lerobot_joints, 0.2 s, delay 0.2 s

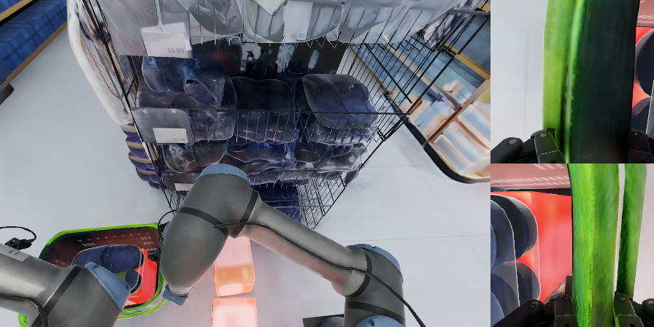R joints -25 -161 -97 6 101 60, 352 248 360, -4 35 -94, 9 -93 -35, 27. L joints -21 -149 -112 -19 85 63, 318 695 378, 2 -20 -98, 9 -98 20, 50. Camera 41 -17 1399, 62 -11 -77, -9 -99 7
{"right_j1.pos": -25.2, "right_j2.pos": -161.4, "right_j3.pos": -97.0, "right_j4.pos": 6.3, "right_j5.pos": 100.6, "right_j6.pos": 60.2, "right_grip.pos": 30, "left_j1.pos": -21.5, "left_j2.pos": -149.4, "left_j3.pos": -111.8, "left_j4.pos": -19.1, "left_j5.pos": 84.7, "left_j6.pos": 63.0, "left_grip.pos": 57}

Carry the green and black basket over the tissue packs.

{"right_j1.pos": -25.1, "right_j2.pos": -161.5, "right_j3.pos": -97.0, "right_j4.pos": 6.2, "right_j5.pos": 100.6, "right_j6.pos": 60.3, "right_grip.pos": 57, "left_j1.pos": -21.4, "left_j2.pos": -149.4, "left_j3.pos": -111.8, "left_j4.pos": -19.0, "left_j5.pos": 84.9, "left_j6.pos": 63.1, "left_grip.pos": 82}
